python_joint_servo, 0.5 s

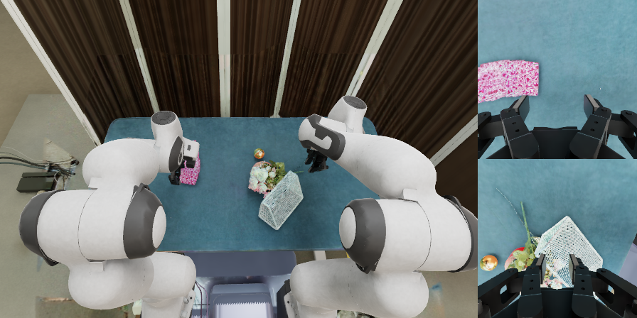R joints 5 -12 -9 -144 10 129 23, 434 -248 227, -4 16 -99, -98 -21 0, 29. L joints -1 -13 0 -154 1 142 48, 402 248 173, 0 0 -100, -100 7 0, 67. Camera -152 26 1131, 55 0 -83, 3 -100 3
right.servo_j([0.089, -0.206, -0.153, -2.505, 0.167, 2.246, 0.405])
right.gripper.move(0.029)
left.servo_j([-0.013, -0.220, 0.001, -2.696, 0.013, 2.476, 0.835])
left.gripper.move(0.067)

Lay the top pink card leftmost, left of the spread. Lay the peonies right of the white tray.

right.servo_j([0.095, 0.106, -0.178, -2.299, 0.329, 2.255, 0.139])
right.gripper.move(0.030)
left.servo_j([-0.011, 0.092, 0.008, -2.582, 0.011, 2.669, 0.896])
